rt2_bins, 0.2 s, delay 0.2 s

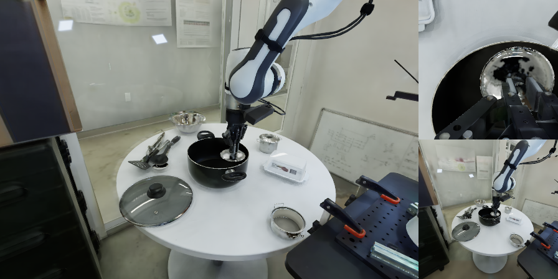R 545 114 140, -1 0 -100, -26 96 0, 17. Camera 45 569 520, 73 -51 -45, -56 -83 2

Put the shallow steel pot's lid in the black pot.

0 128 128 113 128 128 128 255
